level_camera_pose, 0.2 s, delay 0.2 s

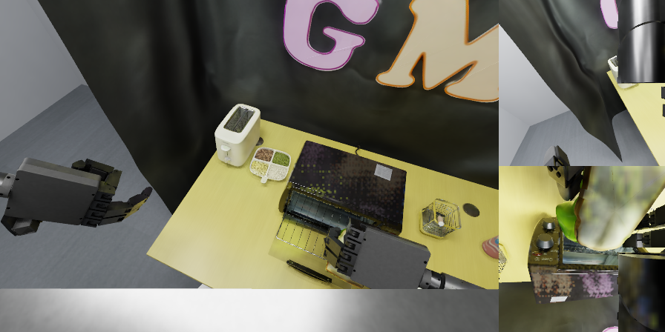R 298 659 186, 32 79 53, 47 35 -81, 87, tips -104 -28 156, -159 -125 148, -131 -142 151, -52 -80 41, -34 -101 42. L -401 486 319, -29 33 90, 96 4 29, 163, tips -105 6 160, -199 182 118, -177 207 118, -47 84 40, -29 104 40. Base. Camera 850, 0 81 59, 100 0 0
R574665296532579553547535419087t500500500i500500500m500500500r500500500l500500500 L400621330471533590596504529163t500500500i500500500m500500500r500500500l500500500 B500500500

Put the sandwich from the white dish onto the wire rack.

R572666301527579556552536423082t500501500m501501500l500500499 L400621330471533590596504529162
